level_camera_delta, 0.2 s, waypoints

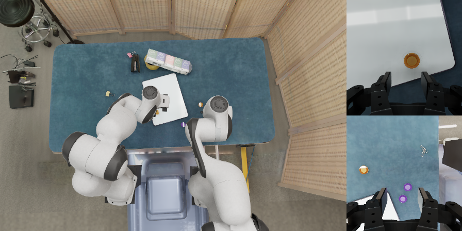R 178 1192 215, 1 100 0, -4 0 -100, 42. L -109 1350 309, -2 100 1, -5 1 -100, 41. Camera 1427, 0 98 19, 100 0 0

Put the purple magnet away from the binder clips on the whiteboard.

R476548497499502501499 L459457470499501499540
